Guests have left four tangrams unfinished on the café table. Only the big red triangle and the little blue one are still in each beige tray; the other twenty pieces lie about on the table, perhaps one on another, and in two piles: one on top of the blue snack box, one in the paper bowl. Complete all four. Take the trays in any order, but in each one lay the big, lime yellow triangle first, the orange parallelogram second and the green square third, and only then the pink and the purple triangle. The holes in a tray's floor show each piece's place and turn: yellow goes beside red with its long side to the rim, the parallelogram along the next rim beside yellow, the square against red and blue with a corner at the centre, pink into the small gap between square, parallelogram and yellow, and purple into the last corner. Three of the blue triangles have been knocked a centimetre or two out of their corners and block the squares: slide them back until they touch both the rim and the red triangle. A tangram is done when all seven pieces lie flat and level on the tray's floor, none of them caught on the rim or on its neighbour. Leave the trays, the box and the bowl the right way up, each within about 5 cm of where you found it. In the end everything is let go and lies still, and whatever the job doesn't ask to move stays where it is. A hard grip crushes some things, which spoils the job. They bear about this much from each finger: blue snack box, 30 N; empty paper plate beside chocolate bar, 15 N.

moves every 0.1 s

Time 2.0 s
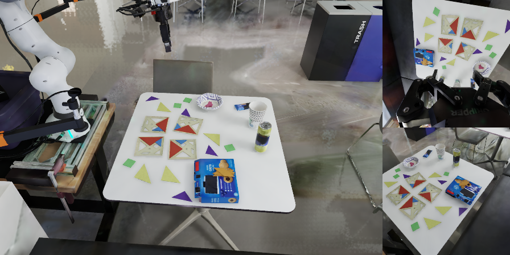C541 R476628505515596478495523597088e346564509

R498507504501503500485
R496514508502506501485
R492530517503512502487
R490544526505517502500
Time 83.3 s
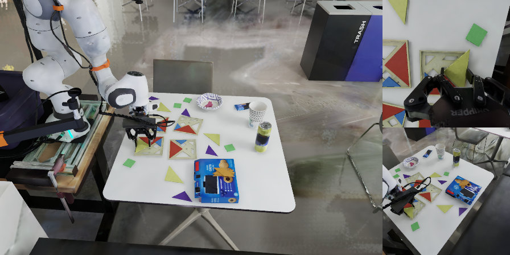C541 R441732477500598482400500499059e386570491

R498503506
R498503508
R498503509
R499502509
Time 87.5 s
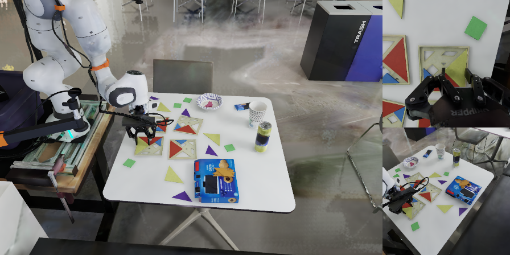C541 R441732480500599484400501504049e386570492

R507476500502534495460
R506479500502547493460
R504483501503557493465
R503488502503563494473
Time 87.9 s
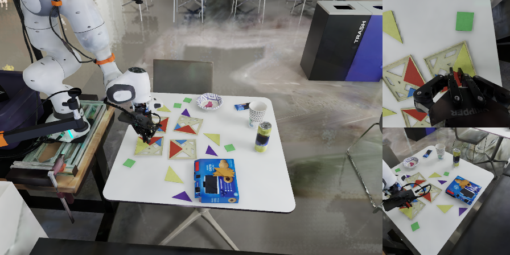C541 R446727480502599488413508549013e383568494

R503491503504566495482
R504494504504567496491
R507494505504567496500
R510495506504567497500
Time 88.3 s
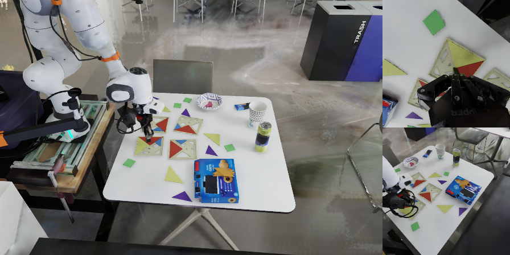C541 R448726480502600492464508593000e383568495

R512496506505567498500
R513500506506568500500
R513505506506568501500
R512515507506561502500
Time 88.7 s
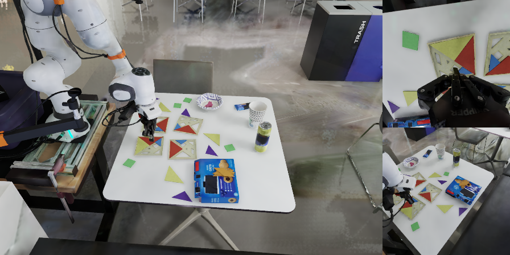C541 R452725480503600496530503595000e385569495

R510523507505554502500
R506526506504536503500
R505527506503522502500
R504520505502511502500
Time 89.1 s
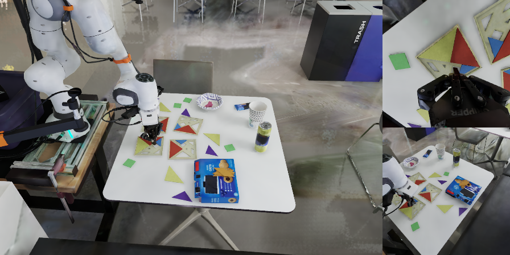C541 R454731480501600498561501579000e391572493

R503512505502505502500
R503506505501503502500
R503502505
R502501505
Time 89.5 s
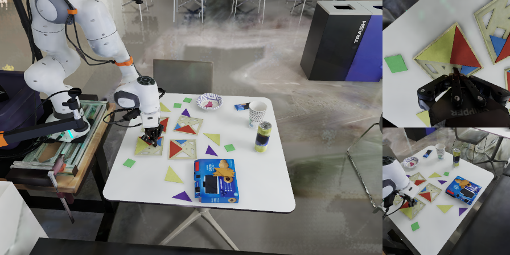C541 R454733480501600499563500578000e394573492

R501501505
R500501504
R499501503
R498501501
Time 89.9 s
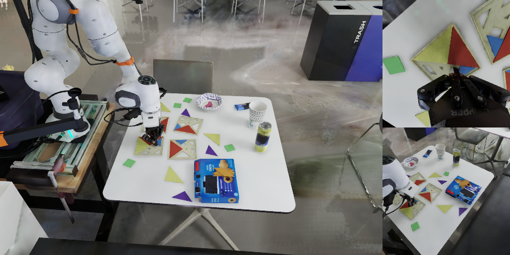C541 R455734482500600499564500577000e394574492

hold
hold
hold
hold
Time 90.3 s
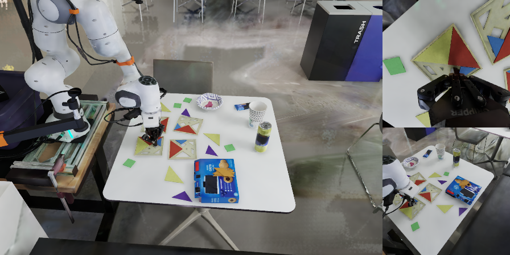C541 R454734481499600500564501577000e394574492

hold
R500499500500500500533
R500499500500500500533
R500499500500500500531
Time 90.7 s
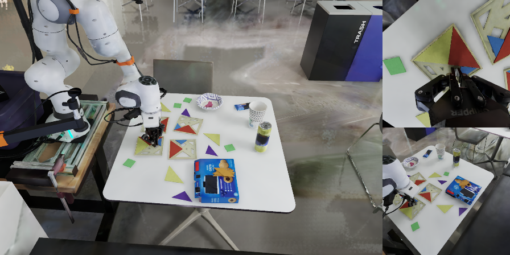C541 R454734481499600500564501577015e394574492

R500499500500499500522
R500499500500499499513
R500499500500499499505
hold
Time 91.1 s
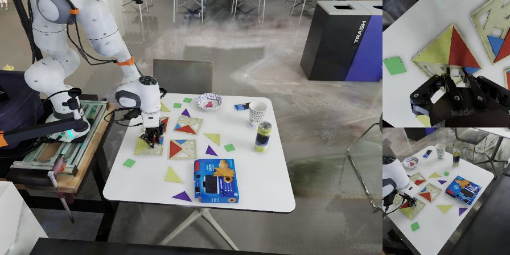C541 R454734481499600500564501577033e394574492

hold
hold
hold
hold
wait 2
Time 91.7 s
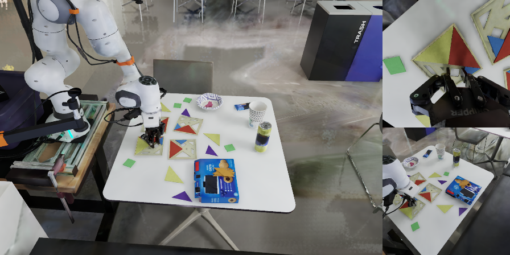C541 R455734481499600500564501577033e394574492

hold
hold
hold
hold
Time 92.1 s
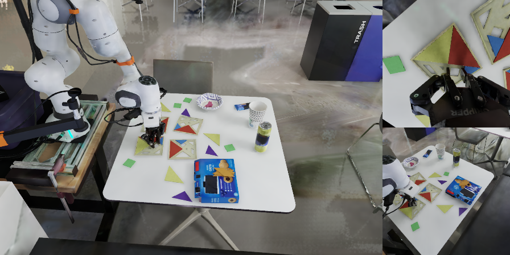C541 R455734481500600499564500577033e394574492

R498500501
hold
hold
hold
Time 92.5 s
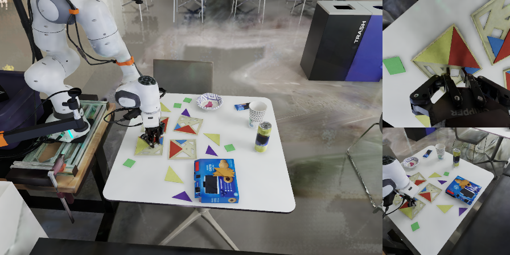C541 R454734482500600500564500577033e394573492

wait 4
R501498500
R501496499
R501488499
R501482499
R502466498
